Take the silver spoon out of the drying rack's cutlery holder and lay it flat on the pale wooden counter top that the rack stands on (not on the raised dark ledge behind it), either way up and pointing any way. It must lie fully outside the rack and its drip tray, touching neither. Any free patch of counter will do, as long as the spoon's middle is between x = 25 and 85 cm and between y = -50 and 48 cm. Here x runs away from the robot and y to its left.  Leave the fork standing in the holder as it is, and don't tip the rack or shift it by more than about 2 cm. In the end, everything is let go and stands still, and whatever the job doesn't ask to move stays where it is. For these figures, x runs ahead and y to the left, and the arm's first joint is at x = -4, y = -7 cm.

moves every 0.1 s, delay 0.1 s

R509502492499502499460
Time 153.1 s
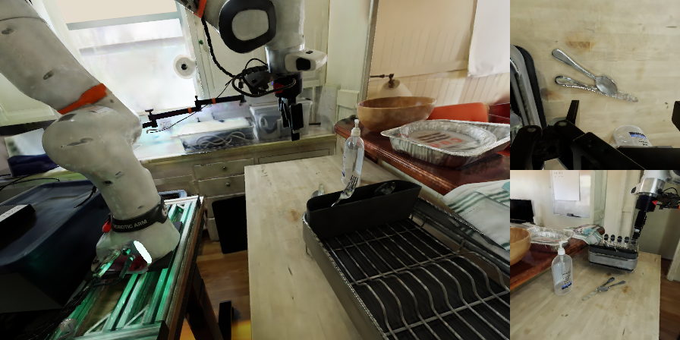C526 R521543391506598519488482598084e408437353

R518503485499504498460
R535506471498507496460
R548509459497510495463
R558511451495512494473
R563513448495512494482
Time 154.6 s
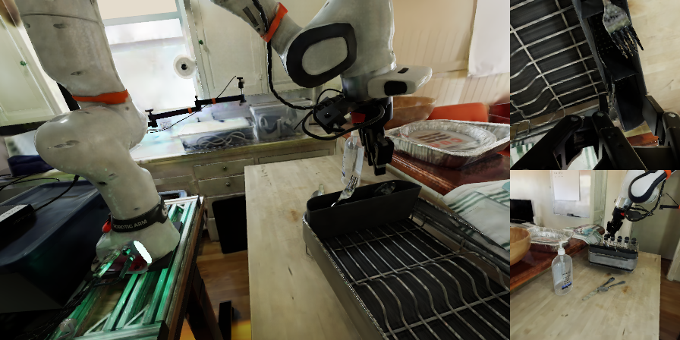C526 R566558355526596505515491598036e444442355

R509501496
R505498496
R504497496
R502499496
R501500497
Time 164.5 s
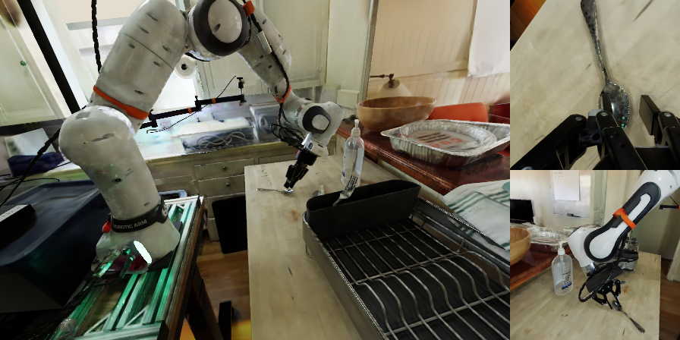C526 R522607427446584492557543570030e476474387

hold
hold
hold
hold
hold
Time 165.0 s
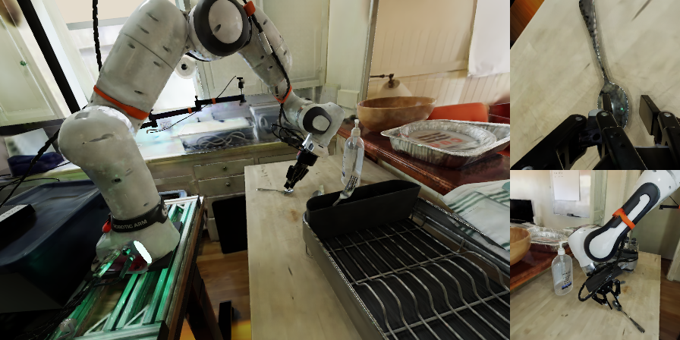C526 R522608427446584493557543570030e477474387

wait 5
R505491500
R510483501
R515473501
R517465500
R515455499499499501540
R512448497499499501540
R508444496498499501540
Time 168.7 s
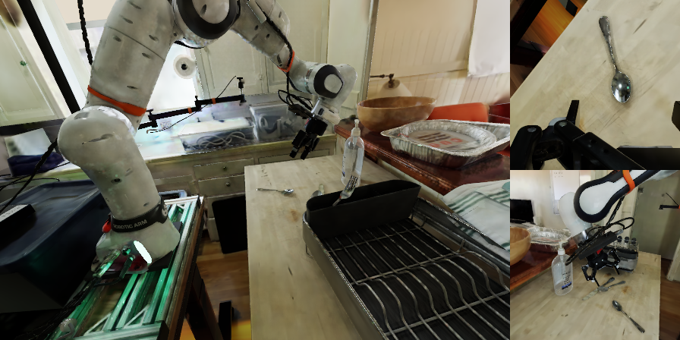C526 R530579428446584492557543570084e472467384

hold
hold
hold
hold
hold
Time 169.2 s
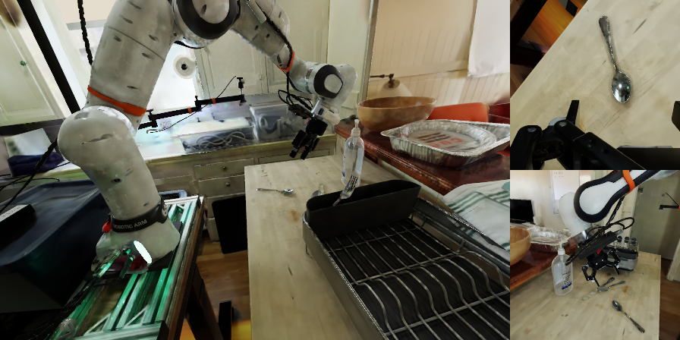C526 R530579428446584492557543570084e472467384

done
